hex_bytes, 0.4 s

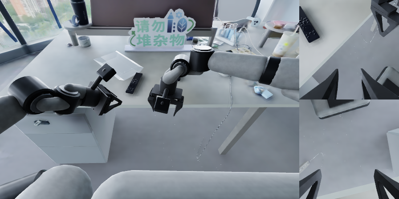R 65 430 367, -4 98 -17, -96 1 27, 75. L -109 376 366, 57 64 51, 67 0 -74, 30. Base. Camera 506, 2 71 70, 100 -2 0

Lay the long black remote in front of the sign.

8008008008008008002A1800800800800800800A9A8E587C800
